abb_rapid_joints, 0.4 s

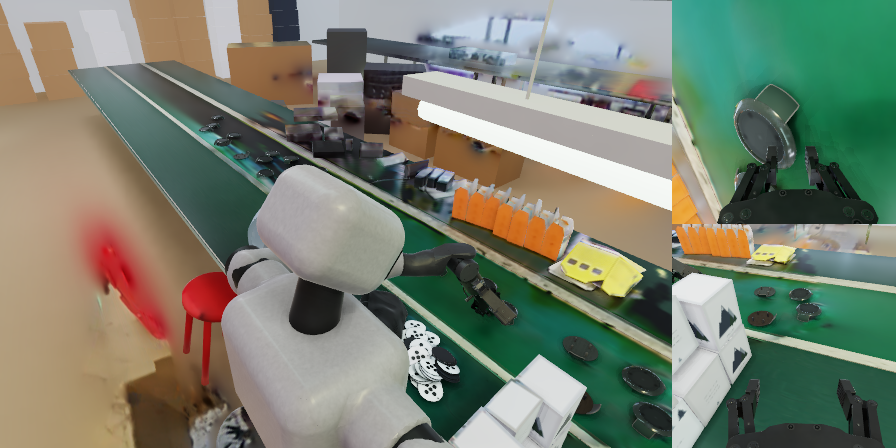R joints -41 18 71 -119 32 28 71, 259 -443 225, 90 34 -28, 35 -94 -1, 72. L joints -65 13 69 -46 25 14 -47, 682 87 30, 56 -16 -81, -78 21 -59, 26. Camera -211 -349 868, 50 70 -52, 81 -58 0
T_ROB_R: MoveAbsJ [-40.6,17.7,71.5,-119.0,31.7,27.7,71.1], vmax, fine, tool0;
T_ROB_R: g_MoveTo 72.4;
T_ROB_L: MoveAbsJ [-64.7,13.3,68.9,-45.9,24.7,13.9,-47.4], vmax, fine, tool0;
T_ROB_L: g_MoveTo 26.2;

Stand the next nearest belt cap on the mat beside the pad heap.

T_ROB_L: MoveAbsJ [-64.9,11.3,69.1,-41.8,24.9,12.1,-46.1], vmax, fine, tool0;
T_ROB_L: g_MoveTo 27.0;
